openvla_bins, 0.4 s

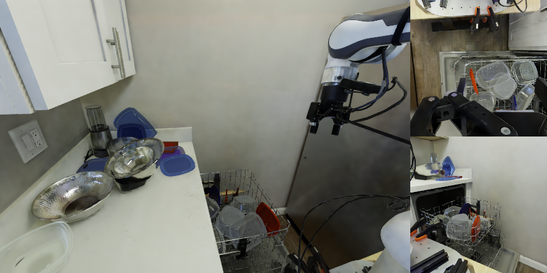R 418 -7 598, -10 97 21, -97 -6 -22, 88. Camera 551, 1 -91 -42

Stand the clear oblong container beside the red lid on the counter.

100 185 183 121 178 122 255
